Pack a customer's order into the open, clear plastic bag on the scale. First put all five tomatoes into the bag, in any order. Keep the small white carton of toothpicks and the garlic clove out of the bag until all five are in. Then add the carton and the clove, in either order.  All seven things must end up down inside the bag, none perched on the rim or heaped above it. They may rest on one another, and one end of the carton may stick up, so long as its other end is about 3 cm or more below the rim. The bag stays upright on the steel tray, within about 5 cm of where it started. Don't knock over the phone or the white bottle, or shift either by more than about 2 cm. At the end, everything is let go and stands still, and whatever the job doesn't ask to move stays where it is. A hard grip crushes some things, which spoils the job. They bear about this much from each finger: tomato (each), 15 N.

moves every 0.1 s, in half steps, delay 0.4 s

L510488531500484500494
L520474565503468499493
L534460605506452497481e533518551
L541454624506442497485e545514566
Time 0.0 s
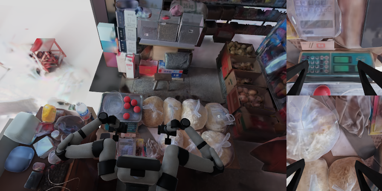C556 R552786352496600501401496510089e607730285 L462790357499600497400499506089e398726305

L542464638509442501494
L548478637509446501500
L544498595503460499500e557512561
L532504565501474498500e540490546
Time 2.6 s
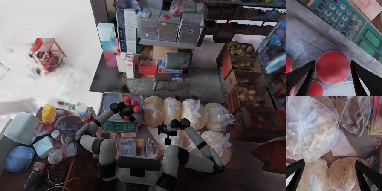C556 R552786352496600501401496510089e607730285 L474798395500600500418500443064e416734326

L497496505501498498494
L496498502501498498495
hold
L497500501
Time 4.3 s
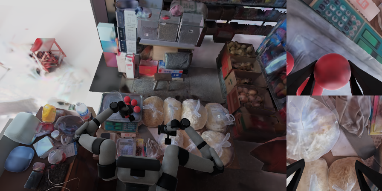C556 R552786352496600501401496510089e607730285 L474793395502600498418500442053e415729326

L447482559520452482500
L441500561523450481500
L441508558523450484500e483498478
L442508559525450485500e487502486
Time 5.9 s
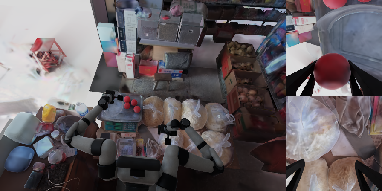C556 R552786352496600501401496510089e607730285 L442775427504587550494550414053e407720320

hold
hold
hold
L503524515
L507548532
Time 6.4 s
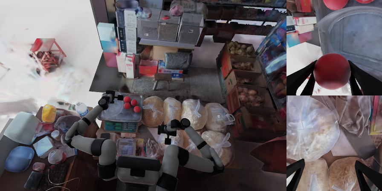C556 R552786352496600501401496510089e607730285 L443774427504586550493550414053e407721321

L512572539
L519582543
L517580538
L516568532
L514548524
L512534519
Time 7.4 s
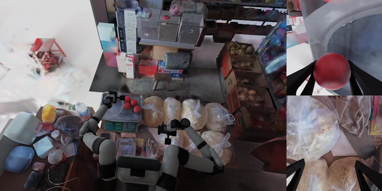C556 R552786352496600501401496510089e607730285 L444795440503586550494550414053e420734330

L502504497
L500506496
L501504498
hold
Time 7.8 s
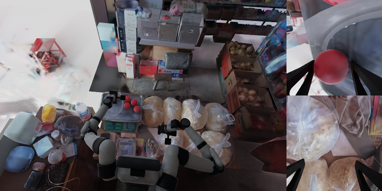C556 R552786352496600501401496510089e607730285 L444797442504586551494551414065e422735331

hold
hold
L498472480
L496442463
L488412445
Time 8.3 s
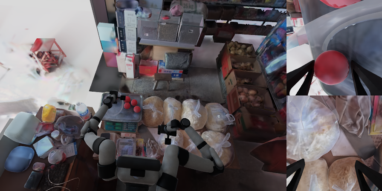C556 R552786352496600501401496510089e607730285 L445797442504586551493551414065e422735331

L478398434
L513420438492502507506
L544448445484504512506
L596482447477508512500
L622494453476510514500
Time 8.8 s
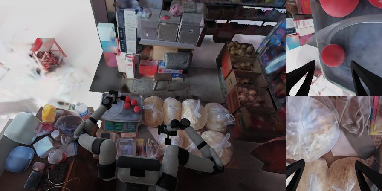C556 R552786352496600501401496510089e607730285 L446784434506585552493552415065e414728326

L640496459477510512500
L639490461477508512500
L633490462478508515500
L634492460478508515500
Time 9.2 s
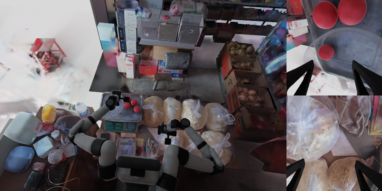C556 R552786352496600501401496510089e607730285 L454775423500591542487542410069e411720324

L613510469482506511500
L588528480486506508500
L540548491493502505500e548498517
L510556499e524500507
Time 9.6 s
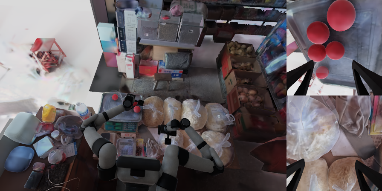C556 R552786352496600501401496510089e607730285 L480776414492596525478523405069e425719336

L495530504
L500504504
L505500499
L505500499
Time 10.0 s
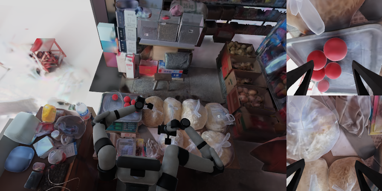C556 R552786352496600501401496510089e607730285 L498784409487598516472512405069e441719343

L504500498
L504500498
L505500499
hold
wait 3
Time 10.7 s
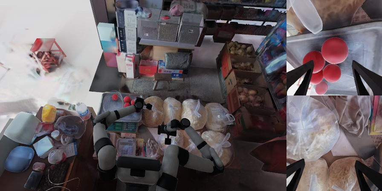C556 R552786352496600501401496510089e607730285 L496786410486598516474512404069e441719343

L494520503496510502500
L490542506495520504500
L484554507495522504496
L485560503495520504500
L488546505498512503500
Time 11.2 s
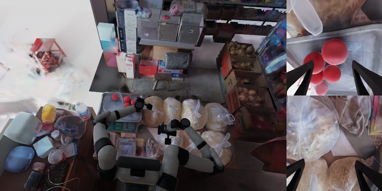C556 R552786352496600501401496510089e607730285 L497786410486598516472512405069e441720343

L490534506
L495518504502502501495
L502506501500502500495
L502500501500502500494e505492503
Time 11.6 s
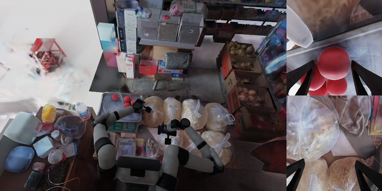C556 R552786352496600501401496510089e607730285 L496796411487598515458508410066e441723342

L502500501500500500494
L500500500501500503494
hold
hold
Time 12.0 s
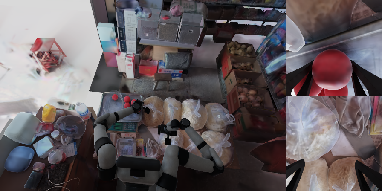C556 R552786352496600501401496510089e607730285 L495799412486598515458508410061e441725342

hold
hold
hold
hold
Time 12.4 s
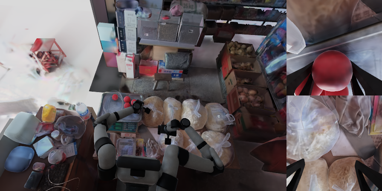C556 R552786352496600501401496510089e607730285 L495799412487598516457509410056e442724342

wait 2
L502472497
L507444492
L515404490
L511384490
L495392497503498495500
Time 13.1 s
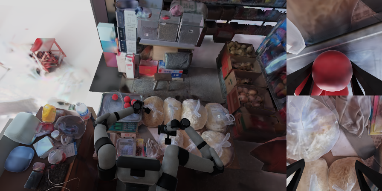C556 R552786352496600501401496510089e607730285 L495799412486598516457508410056e442724342

L479408504503494490500
L432446521503486483500e444460477
L404472534504482477500e428476465
L381488546506480474500
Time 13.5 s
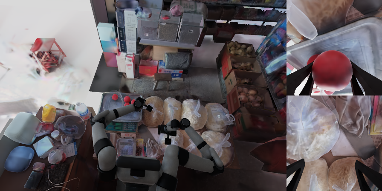C556 R552786352496600501401496510089e607730285 L498784408486598514457507410056e440716343

L375494548507478472500
L379510536504478473500
L382510535506478474500
L387510536508480475500
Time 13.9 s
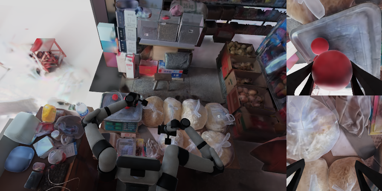C556 R552786352496600501401496510089e607730285 L487770413499599516467515407056e429708338

L384512536509478477500
L413524521505486487500
L444528509501494494500
L480514502
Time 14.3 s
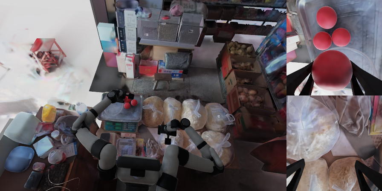C556 R552786352496600501401496510089e607730285 L467770420515597521482523404056e417710331

L496500502e496512495
L501494505e495510497
L501496503
hold
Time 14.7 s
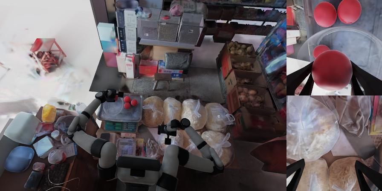C556 R552786352496600501401496510089e607730285 L448775424521594525495527404056e411712326

L496496502
hold
hold
hold
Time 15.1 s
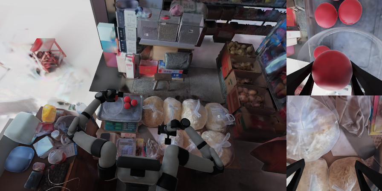C556 R552786352496600501401496510089e607730285 L448774425523594526495528404056e411714326

hold
L508526507
L514550515503500499500
L526576520
L528588519
L527576521
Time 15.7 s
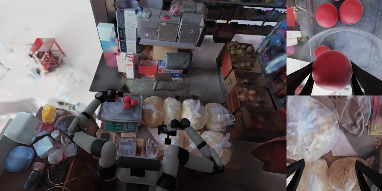C556 R552786352496600501401496510089e607730285 L448774425522594527495528404056e412715326

L527562518
L521544515
L517530515
L511514509501500498514
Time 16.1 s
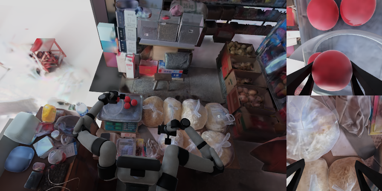C556 R552786352496600501401496510089e607730285 L451789429522594527495529404056e416722330

L507504504501500498514
L501500503500500500508
hold
L504502500
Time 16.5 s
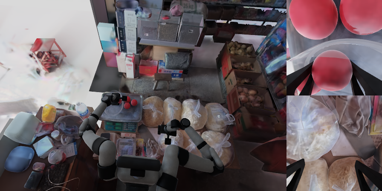C556 R552786352496600501401496510089e607730285 L454798431523594527495528404058e421728332

hold
hold
hold
hold
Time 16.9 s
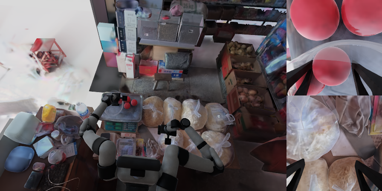C556 R552786352496600501401496510089e607730285 L454798432523594527495529404068e422728333

hold
L493470492
L484440484
L470406476
L459388471
L491412476499498506500
L524442482496498511500
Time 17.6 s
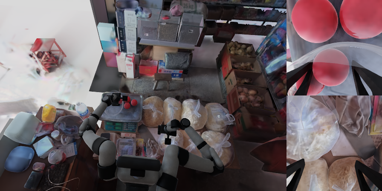C556 R552786352496600501401496510089e607730285 L455795430524593526495528404068e420726332

L584478487492500514500
L622496493490502517500
L644500496488502516500
L642494502490500517500
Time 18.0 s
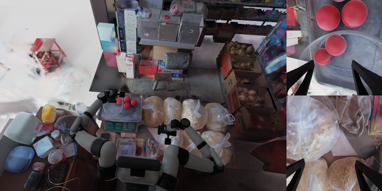C556 R552786352496600501401496510089e607730285 L452776427520594527496529404068e414716329

L612512507494500515500e595516548
L594534506494502510500e587526534
L552552502495500504500
L517560498
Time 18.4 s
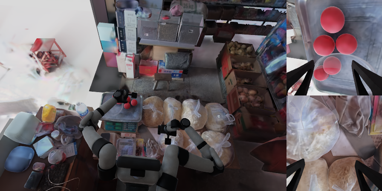C556 R552786352496600501401496510089e607730285 L471776424510598520493520402068e424716336

L497540501
L496516500
hold
L504500500
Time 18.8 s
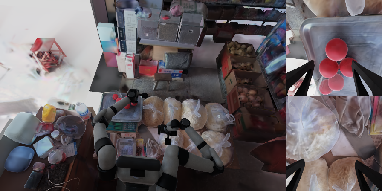C556 R552786352496600501401496510089e607730285 L490781427502599517490517402068e441719344

hold
hold
hold
hold
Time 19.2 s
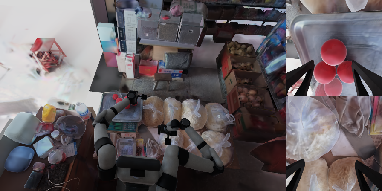C556 R552786352496600501401496510089e607730285 L489786426501599515492515402068e442721344

L498522503
L496542507
L497558505
L495562501
L499548502
L503532502
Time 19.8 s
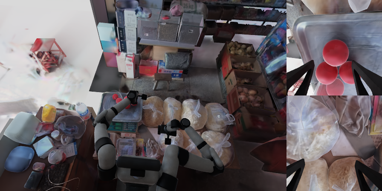C556 R552786352496600501401496510089e607730285 L489787428501599517491517402068e443722344

L503516502498498499495
L502506501498498499495
L500502500498500499494
L498502499498500499494
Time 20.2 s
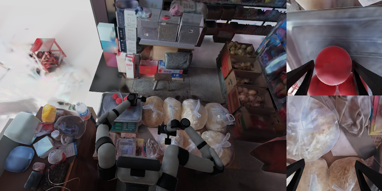C556 R552786352496600501401496510089e607730285 L488797428501599516491516402068e446727344

L498502499500500500494
L499502497500500500494
L498502499500498500495
L497504498
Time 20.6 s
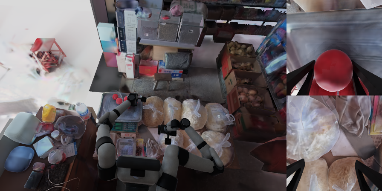C556 R552786352496600501401496510089e607730285 L488798429501599516491516402061e447727344

L497502498
hold
hold
hold
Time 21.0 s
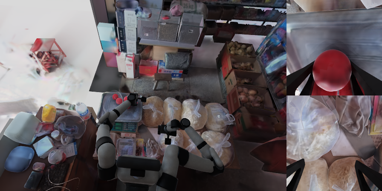C556 R552786352496600501401496510089e607730285 L488798429501599516491516402054e447727344

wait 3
L500468496
L499434490
L494394487
L488362493
L460380497506502506500
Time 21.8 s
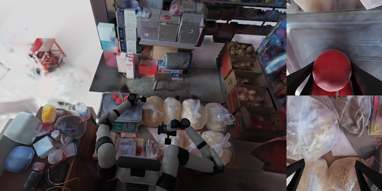C556 R552786352496600501401496510089e607730285 L488799429501599516492516402054e447728344

L434412501506506510500
L392458502507506516500
L365486505510508519500
L353496509511510520500
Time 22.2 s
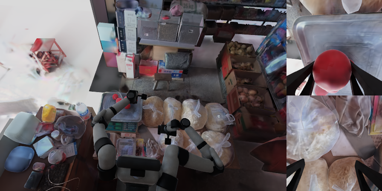C556 R552786352496600501401496510089e607730285 L489782425502599515492515401054e440720343

L357494511511510520500
L362498510511510520500
L366502508511510518500
L400512504507506511500
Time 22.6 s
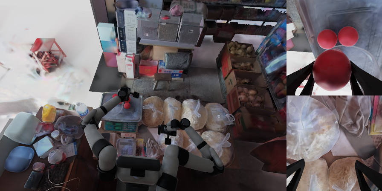C556 R552786352496600501401496510089e607730285 L468771425493597522483520404054e427711337

L431520504503502506500
L472512504
L493498505
L498492508
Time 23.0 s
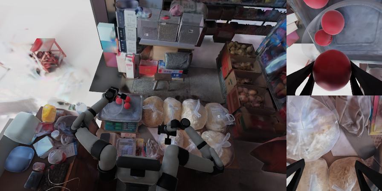C556 R552786352496600501401496510089e607730285 L442771427483594529474524407054e417707330

L499488509
L499490506
L500492504
L501496503
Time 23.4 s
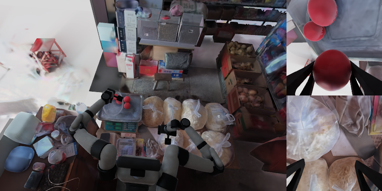C556 R552786352496600501401496510089e607730285 L437776426482594529472523407054e415708328

hold
hold
hold
L494524506
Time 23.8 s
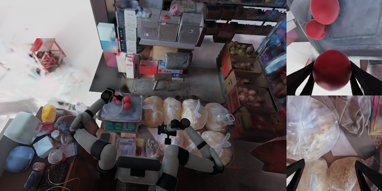C556 R552786352496600501401496510089e607730285 L436774427482594530472524407054e415708328

L490550513
L490576517
L495600516
L498592515
L502574513
L504554509
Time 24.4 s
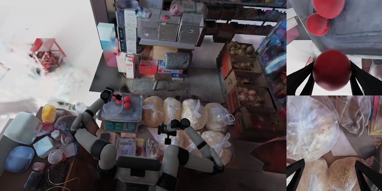C556 R552786352496600501401496510089e607730285 L433778430481593532472526408054e416710330

L504538509
L505524503501500498514
L508514498499500497514
L503510495498500499509
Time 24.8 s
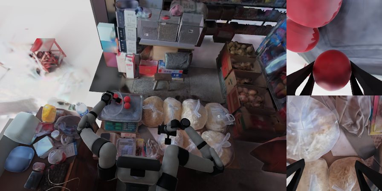C556 R552786352496600501401496510089e607730285 L431794433481593530472525407054e421719333

L503510495
L505510496
L506510494
L506508494
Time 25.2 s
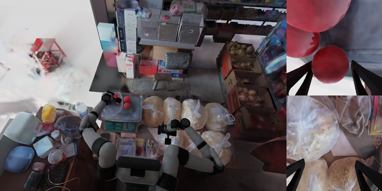C556 R552786352496600501401496510089e607730285 L430796435481593532472526408066e423721335

L500508496
L499504497
hold
hold
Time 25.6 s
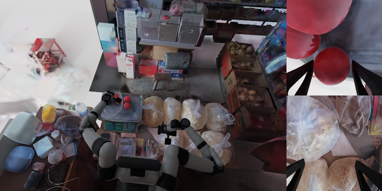C556 R552786352496600501401496510089e607730285 L431796435482593532472526408067e423721335

L505474491
L510448483
L510414471
L505384471
L523396472497494498500
L546424473490490494500
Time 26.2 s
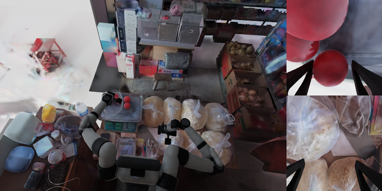C556 R552786352496600501401496510089e607730285 L433795433483594531472525407067e422720334

L584466475481488489500
L615494474474488485500
L636504477473488479500
L629504481473486479500
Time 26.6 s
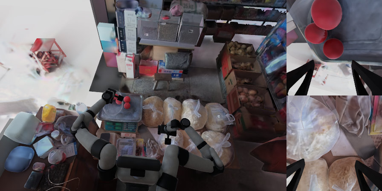C556 R552786352496600501401496510089e607730285 L438778428483594529473524407067e416710330

L598516490481490484500
L577534491486494487500
L539546493491496492500
L513552494495496497500
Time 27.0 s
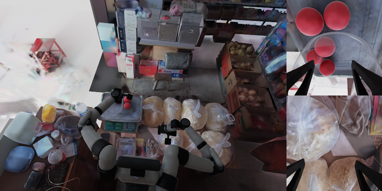C556 R552786352496600501401496510089e607730285 L457776422491599511485509402067e424711336

L501530498
L499508502e503492502
L501498503e502488501
L500492504
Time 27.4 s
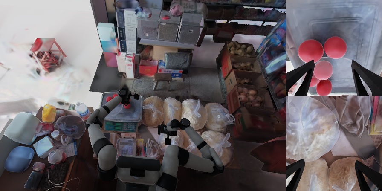C556 R552786352496600501401496510089e607730285 L473783420499600500491500400067e433716341

L500492504
L500494504
L498494503
L501496503
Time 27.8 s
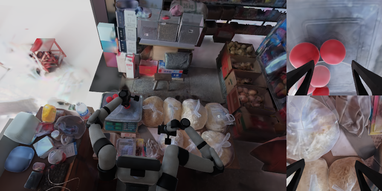C556 R552786352496600501401496510089e607730285 L473786419499600499492499400067e434717341

hold
hold
hold
L504500493501508503500
L509500489500516507500
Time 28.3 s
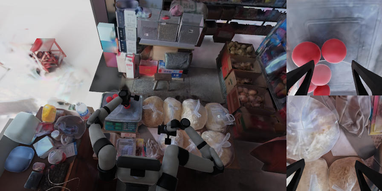C556 R552786352496600501401496510089e607730285 L473786420499600500492499400067e434716341

L508500486504536516500
L504500489507548523500
L502500489512552523500
L496500495514552524500e489470491
L492502498515550522500e489472491
